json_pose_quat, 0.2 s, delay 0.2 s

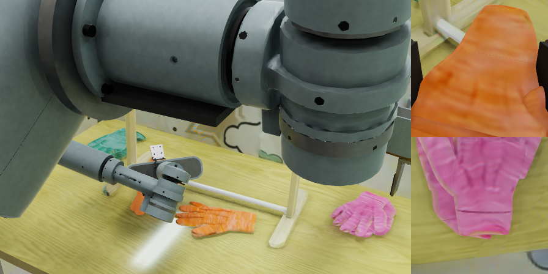R 587 -359 99, 2 0 -100, 17 99 0, 88. L 446 118 59, 62 61 -50, 70 -72 0, 65. Camera -339 -455 671, 77 42 -48, 48 -88 0
{"right": {"position": [0.587, -0.359, 0.099], "rotation": [0.009, 0.085, 0.996, -0.001], "gripper": 0.088}, "left": {"position": [0.446, 0.118, 0.059], "rotation": [0.188, -0.802, -0.327, -0.464], "gripper": 0.065}}

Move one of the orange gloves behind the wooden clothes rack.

{"right": {"position": [0.587, -0.356, 0.098], "rotation": [0.009, 0.088, 0.996, -0.004]}, "left": {"position": [0.471, 0.112, 0.059], "rotation": [0.163, -0.817, -0.282, -0.476], "gripper": 0.059}}
